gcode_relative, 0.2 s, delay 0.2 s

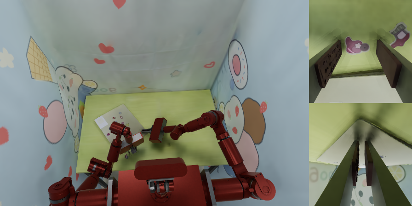R 459 69 21, 27 76 -58, -95 33 -1, 6. L 328 148 16, 0 1 -100, -43 90 1, 44. Camera -98 20 1218, 55 -3 -84, -7 -100 -1

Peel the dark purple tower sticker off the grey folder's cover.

T1 G91 G1 X0.0 Y0.0 Z0.0 A0.0 B0.0 C0.0 S5.1
T2 G91 G1 X0.5 Y0.7 Z-0.6 A0.4 B-0.2 C0.0 S43.3
